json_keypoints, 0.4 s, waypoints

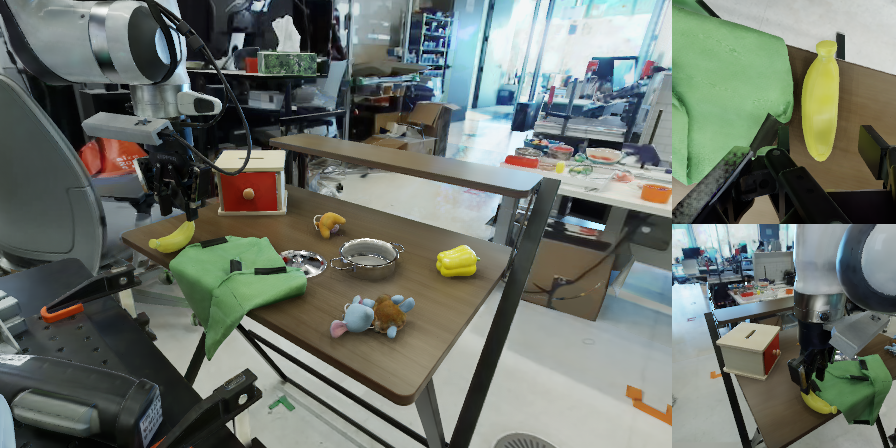R 484 294 65, 0 0 -100, -40 91 0, 54. Camera 236 -346 325, 65 65 -40, 71 -70 3
{"arm": {"points": [484.4, 294.9, 185.2, 499.2, 260.4, 65.4, 469.1, 328.4, 65.1]}}

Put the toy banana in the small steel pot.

{"arm": {"points": [466.9, 288.6, 136.8, 480.6, 259.1, 16.7, 453.5, 319.0, 16.9]}}
